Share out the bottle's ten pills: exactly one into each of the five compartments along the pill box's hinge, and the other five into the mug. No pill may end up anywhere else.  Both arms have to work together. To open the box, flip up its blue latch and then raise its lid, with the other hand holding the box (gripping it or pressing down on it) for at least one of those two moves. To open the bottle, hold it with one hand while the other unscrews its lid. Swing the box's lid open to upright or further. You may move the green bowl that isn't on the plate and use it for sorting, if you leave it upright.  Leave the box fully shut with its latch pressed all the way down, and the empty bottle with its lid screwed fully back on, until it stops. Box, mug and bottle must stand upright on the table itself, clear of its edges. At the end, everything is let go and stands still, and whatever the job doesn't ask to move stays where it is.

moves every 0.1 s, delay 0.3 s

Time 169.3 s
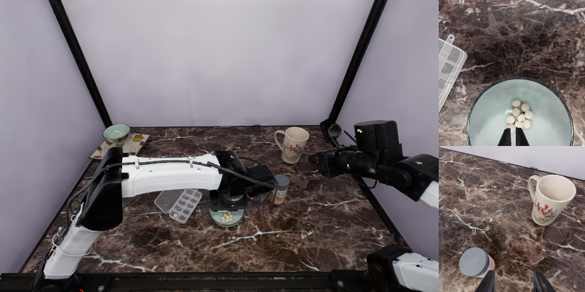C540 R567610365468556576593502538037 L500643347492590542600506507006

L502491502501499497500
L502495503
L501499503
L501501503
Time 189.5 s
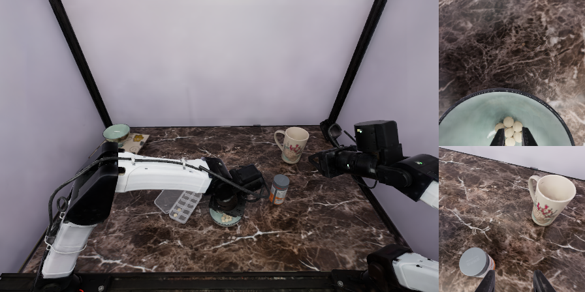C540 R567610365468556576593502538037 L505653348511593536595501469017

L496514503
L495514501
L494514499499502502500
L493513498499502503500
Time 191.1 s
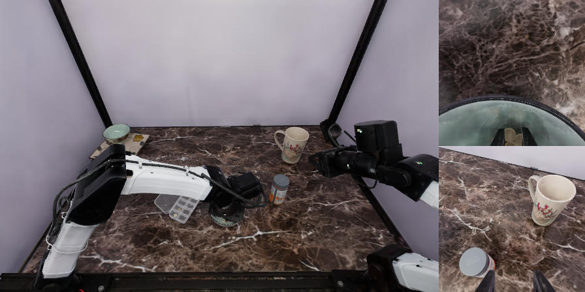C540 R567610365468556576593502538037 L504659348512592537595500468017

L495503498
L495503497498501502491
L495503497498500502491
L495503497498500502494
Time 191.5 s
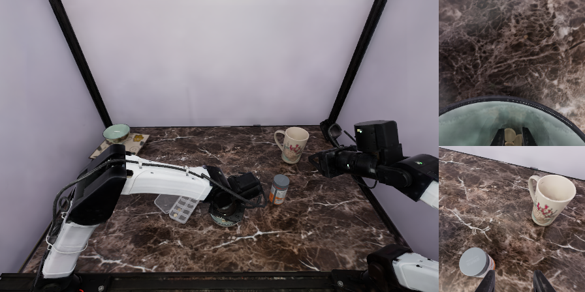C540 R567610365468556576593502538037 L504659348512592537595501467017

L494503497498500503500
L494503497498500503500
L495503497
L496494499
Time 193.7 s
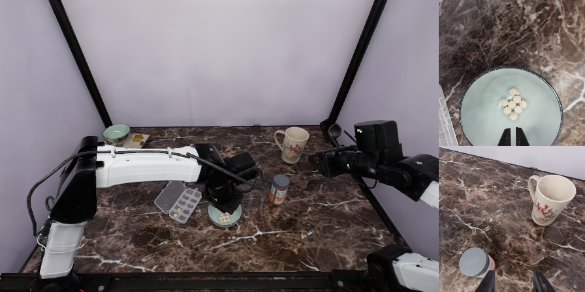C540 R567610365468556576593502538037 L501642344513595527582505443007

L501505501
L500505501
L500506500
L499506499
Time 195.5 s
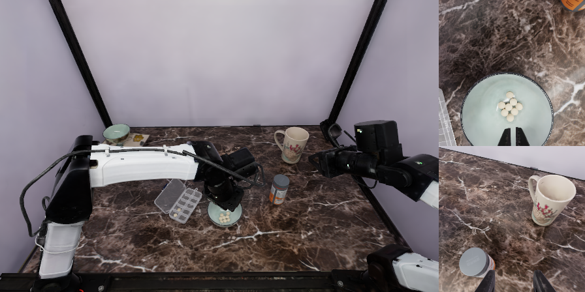C540 R567610365468556576593502538037 L502640345517594528582503443007

L500509504504499497511
L499518507508498493511
L500526510510498492507
L506516514512498488500
L516492517513498485500
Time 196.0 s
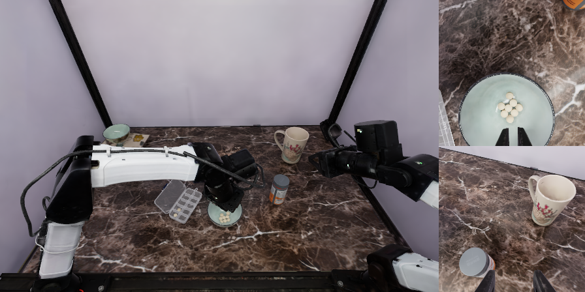C540 R567610365468556576593502538037 L502643345516595528582503443013

L519486517511499486500
L518485516509499488500
L514489514507499491500
L509490510506500493500
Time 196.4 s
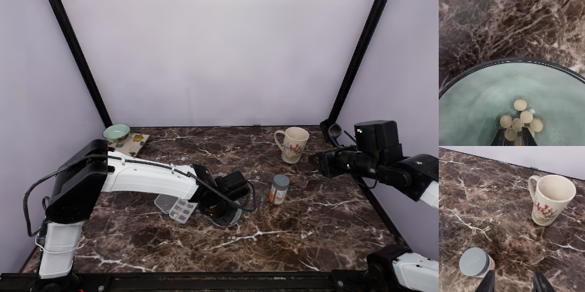C540 R567610365468556576593502538037 L499658345516593532582505444017

L506493509505500495500
L504496508505500497500
L504497508504500497500
L504496507504500498500
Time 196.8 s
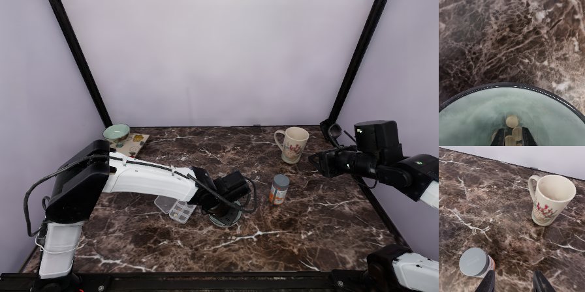C540 R567610365468556576593502538037 L502658347522591535583502444017

L502499507504500499500
L501501506503499499500
L501503506503499499500
L500505505
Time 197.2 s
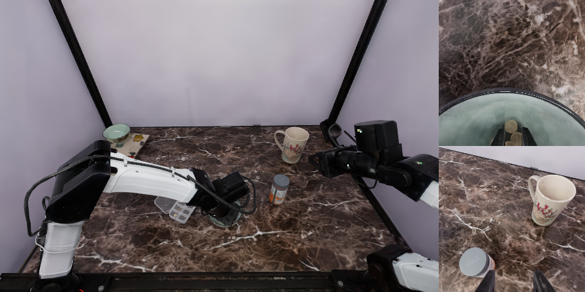C540 R567610365468556576593502538037 L503658347524590536583501444017

L500503505
L499502505
L499501505
L499501504
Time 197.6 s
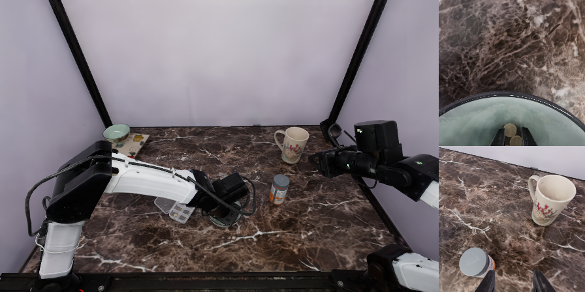C540 R567610365468556576593502538037 L503659347525590537583500444017

L499501504
L499501503
L499501502
L499501502
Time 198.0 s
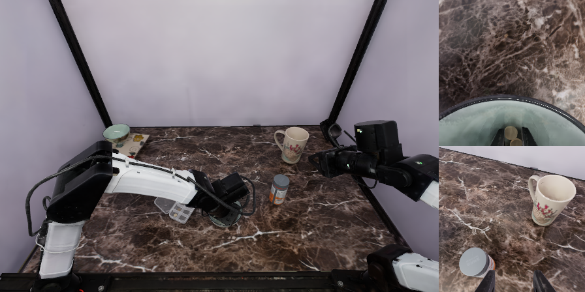C540 R567610365468556576593502538037 L503659348525589538583500444017

hold
hold
L499501500500501501491
L499501500500501501491
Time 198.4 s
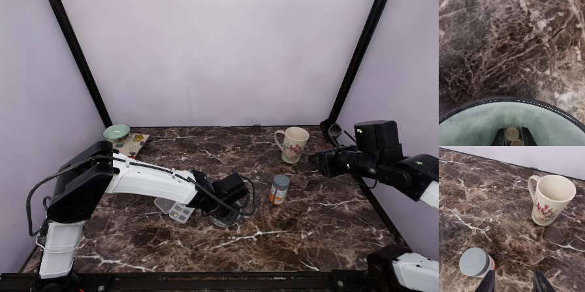C540 R567610365468556576593502538037 L503659348525589539583501445017

L499501500500501501495
hold
hold
hold
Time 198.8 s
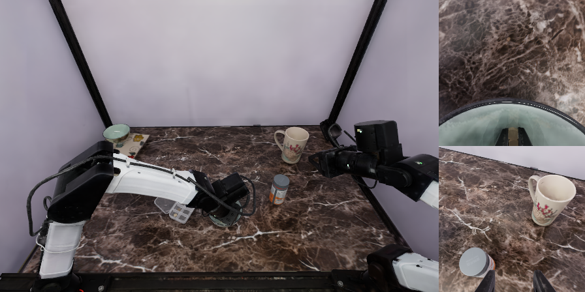C540 R567610365468556576593502538037 L503659349525589539583501444010

L499492501
L500483501
L499467500499502501500
L499451499498504502500
L498445495497511502500
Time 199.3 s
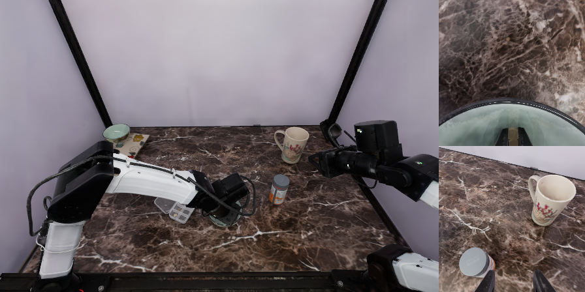C540 R567610365468556576593502538037 L503659349525589539583502444010

L497442489496518502500
L494447485495521502500
L496449484494521501500
L501457487496516498500
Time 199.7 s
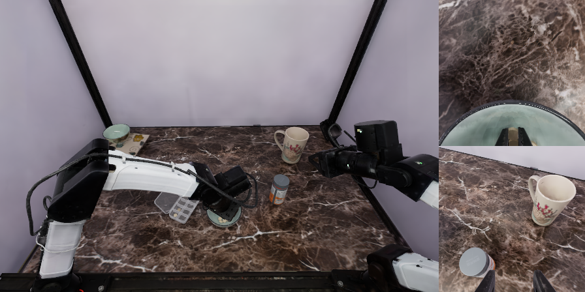C540 R567610365468556576593502538037 L502654349520591537580506440010

L503465490497511496500
L504470492498506495500
L505471494499504494500
L507470496499502493500
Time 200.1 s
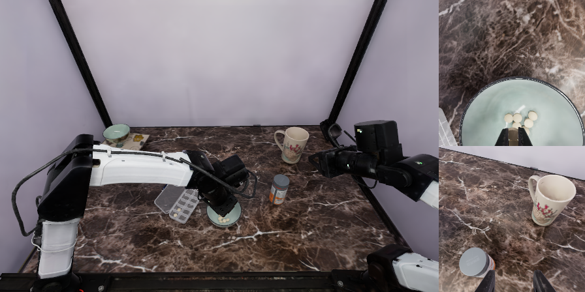C540 R567610365468556576593502538037 L499648347520594529569508428010

L508470497500502492500
L508471498500501492500
L506478499501500494500
L504490499500500497500
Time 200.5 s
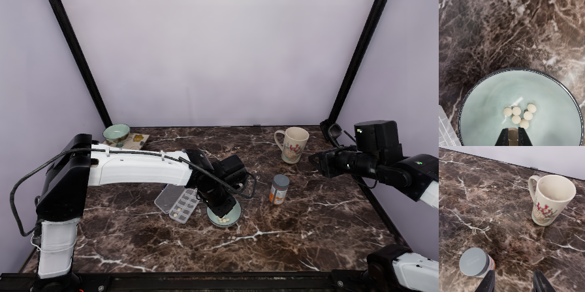C540 R567610365468556576593502538037 L499647346520594526566507425010

L501502499
L499508499
L499508499
L499508499
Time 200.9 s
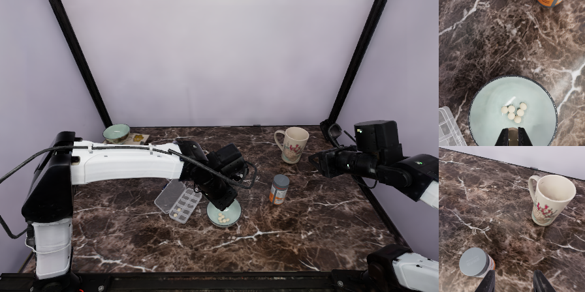C540 R567610365468556576593502538037 L501638346527592527566503425010

L499507500
L499507500
L499507500
L499507500
L499507500
L499506500
L499504500
hold
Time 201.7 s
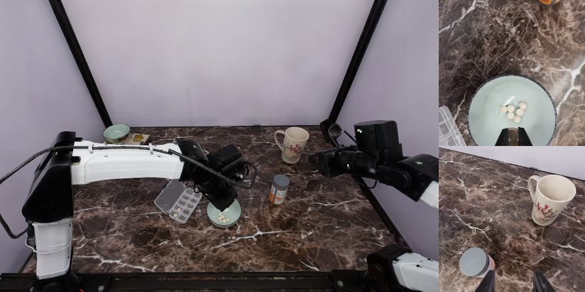C540 R567610365468556576593502538037 L501639345527593527566503425010

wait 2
L500512502
L501524503
L503532503
L506532505
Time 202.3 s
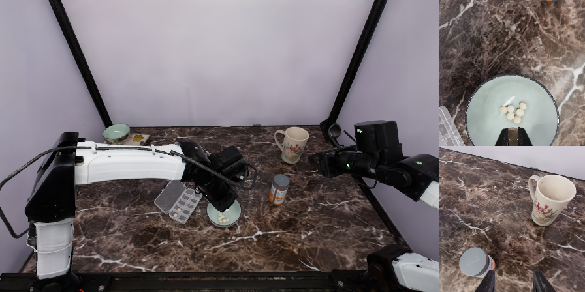C540 R567610365468556576593502538037 L501640345526593526566503425010

L508524506502500497500
L508516506502500496500
L508511506502500496500
L507509505502500496500
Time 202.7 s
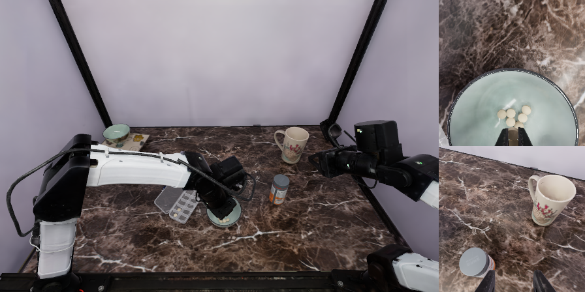C540 R567610365468556576593502538037 L499650345522594525566504425010

L506508504502500497500
L504508503
L505508504
L504509503
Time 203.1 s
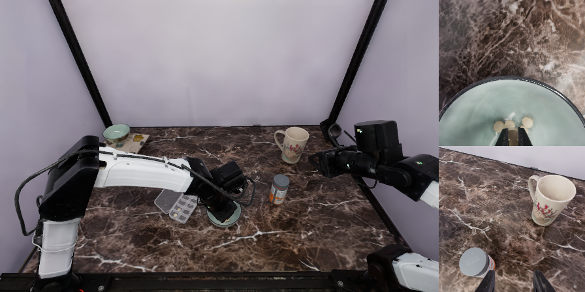C540 R567610365468556576593502538037 L500654345524594526566504425010

L503510503
L503507503
L504503503
L504500503
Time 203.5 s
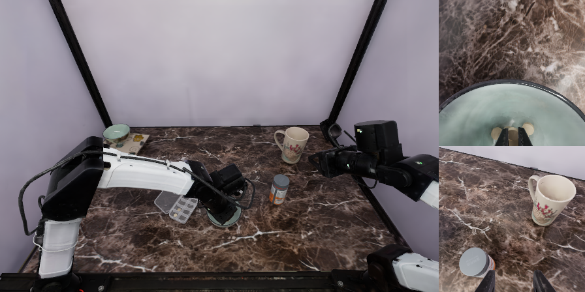C540 R567610365468556576593502538037 L501657345525593526566503425010

L503499503
L503499503
L503499503
L502500503
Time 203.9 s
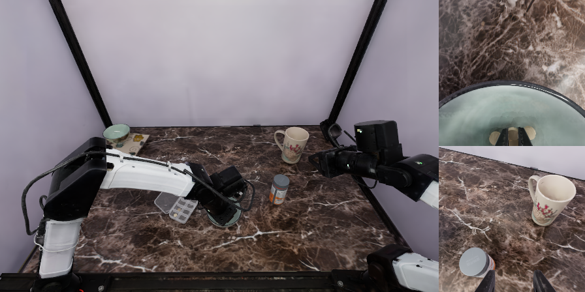C540 R567610365468556576593502538037 L501658345525593526566503425010

L501500502
hold
hold
hold
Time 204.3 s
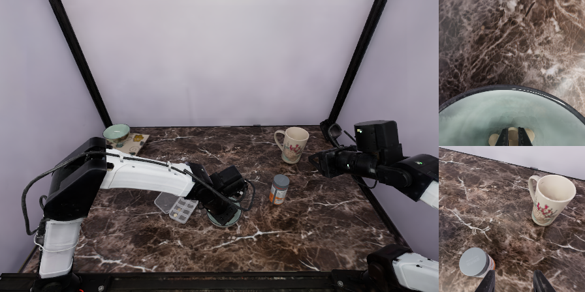C540 R567610365468556576593502538037 L501658346526593527566503425010

L499500501500500501507
L499500500500500501507
L499500500500500501506
hold
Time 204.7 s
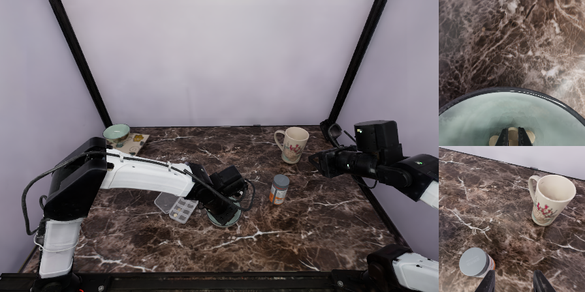C540 R567610365468556576593502538037 L501658346526593527566503425011

hold
hold
L500489499
L500478499
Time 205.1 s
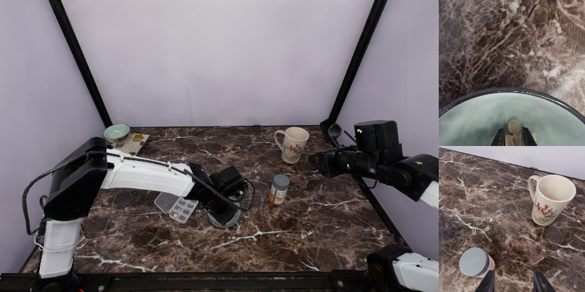C540 R567610365468556576593502538037 L501658346526593527566503425017

L500466499
L502455500
L499452498
L497451496
L496458496501500497500
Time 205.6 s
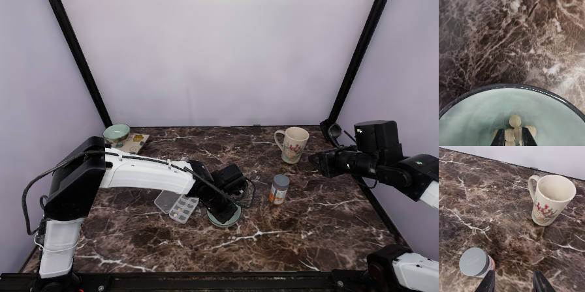C540 R567610365468556576593502538037 L501656346523594526566504425017

L498465497501500496500
L500473498501500496500
L502477499501500496500
L503477500502500495500
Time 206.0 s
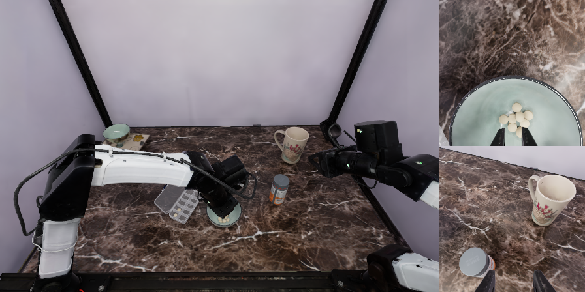C540 R567610365468556576593502538037 L500649346522594526566505425017

L504476500502500494500
L504478500502500494500
L504482500501500496500
L503492500
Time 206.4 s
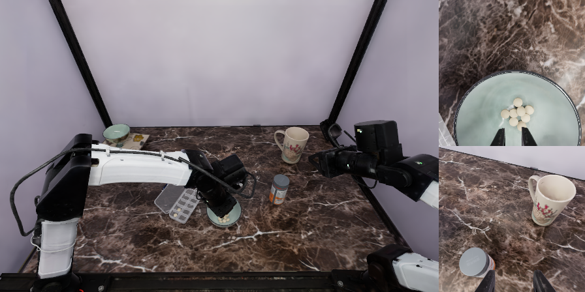C540 R567610365468556576593502538037 L499647346521594525566505425017

L502501499
L499507498
L498508498
L499507498
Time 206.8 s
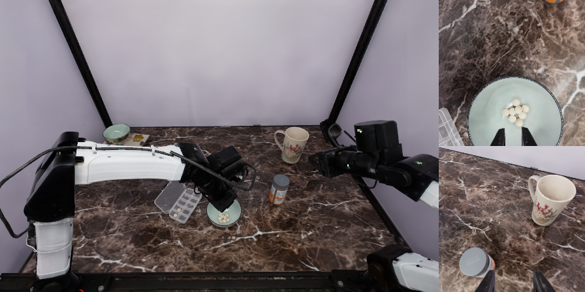C540 R567610365468556576593502538037 L501640346527592528567503425017

L499507498
L499507498
L499507498
L499507498
L499507498
L499507498
L499506499
L499506499
L499504499
L499502499
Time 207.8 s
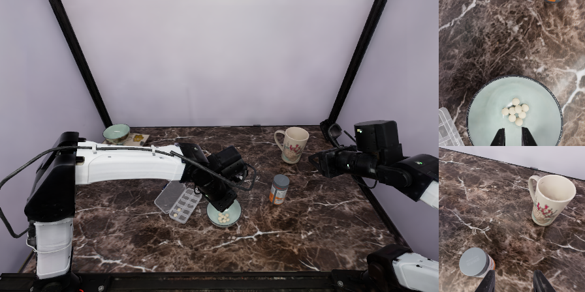C540 R567610365468556576593502538037 L500641346526593527566503425017

hold
hold
hold
L503505501496495502500
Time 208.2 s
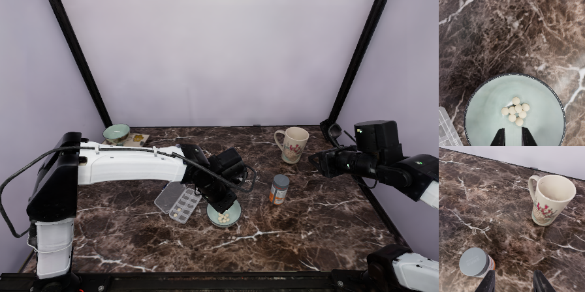C540 R567610365468556576593502538037 L500642346525593526566503425017

L505512502492491505500
L506521503490489507500
L506524503490489507500
L500515502493491505500
L499511503496493502500
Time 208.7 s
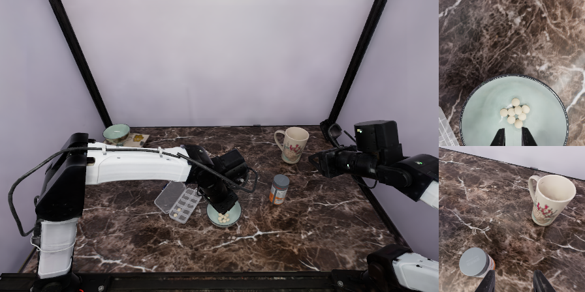C540 R567610365468556576593502538037 L501646346521595524569503428017

L500507505499496500500
L502507506500497498500
L502507506
L501510506
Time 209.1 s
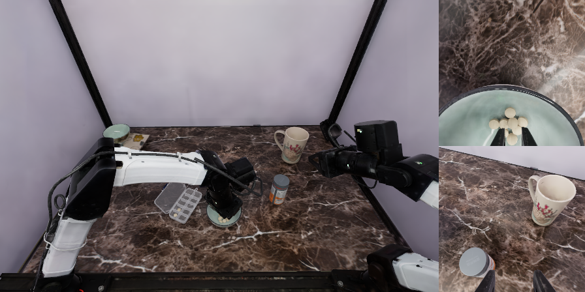C540 R567610365468556576593502538037 L502653345513597518573502432017

L501510506
L502509506
L502509506
L502509505
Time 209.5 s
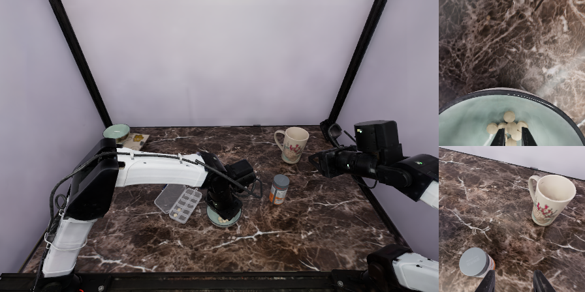C540 R567610365468556576593502538037 L502656345514597518574502433017

L501508505
L501507505
L501505506
L500504506
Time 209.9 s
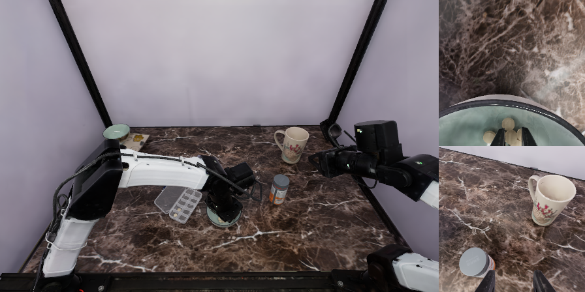C540 R567610365468556576593502538037 L502658345514597518574502433017

L500504505
L499504505
L500504504
L499503502
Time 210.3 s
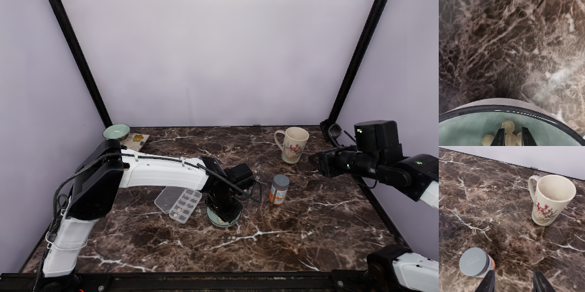C540 R567610365468556576593502538037 L502659345515597518574502433017

L499501501
hold
hold
L500500503
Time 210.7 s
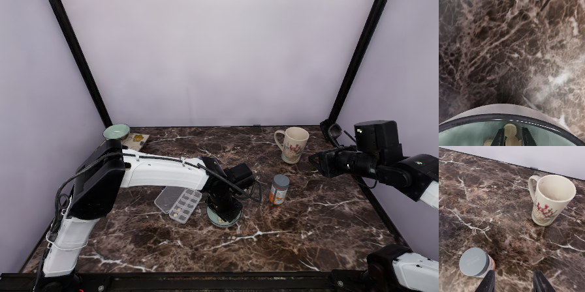C540 R567610365468556576593502538037 L502659346515597519575501433017

L501500505
L501500504
L502499503
L503499502
L503498502
L503499502
L502499501
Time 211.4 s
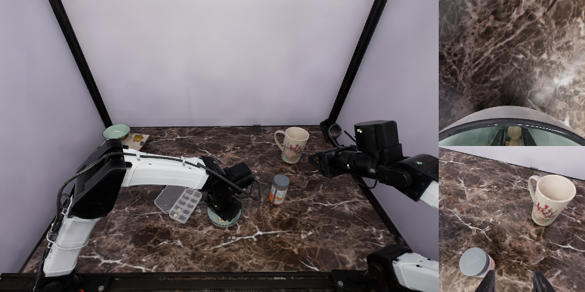C540 R567610365468556576593502538037 L502660347515597518575501434017

hold
hold
hold
L500499500500501501491
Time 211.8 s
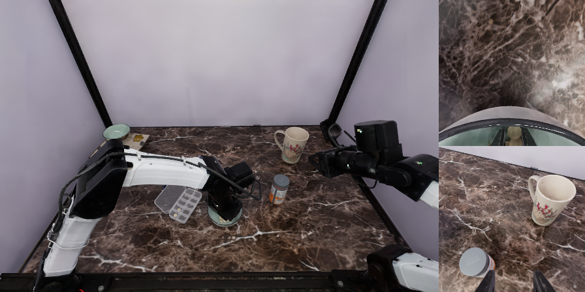C540 R567610365468556576593502538037 L503660347515597518575501434017

L500499500500501501491
L500498500500501501495
hold
hold
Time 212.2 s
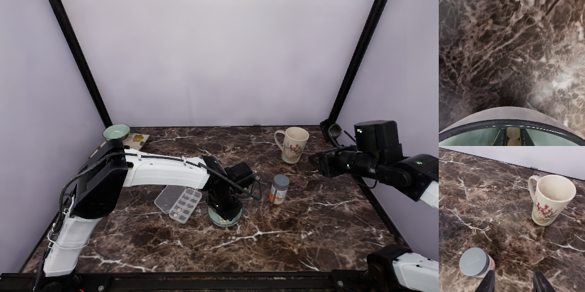C540 R567610365468556576593502538037 L503660347515597518575501434012

hold
L500490501
L501481502
L501465501500502499500
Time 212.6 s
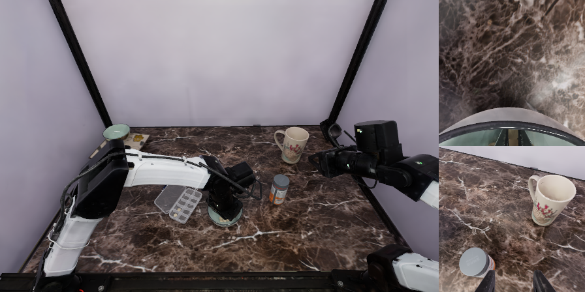C540 R567610365468556576593502538037 L503660347514597518575501434010

L499452500501504499500
L494452495500512499500
L489452490500519499500
L488454489500521498500
